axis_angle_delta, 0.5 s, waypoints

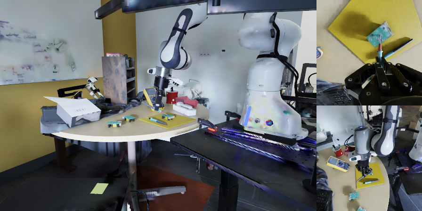R 484 132 66, 11 15 -98, -82 57 0, 11. Camera -335 761 304, 77 -60 -21, -62 -79 -1

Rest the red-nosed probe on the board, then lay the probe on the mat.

position: -0.7 -2.9 2.3; rotation: -0.29 0.51 -0.81 13.1; gripper: 0.0
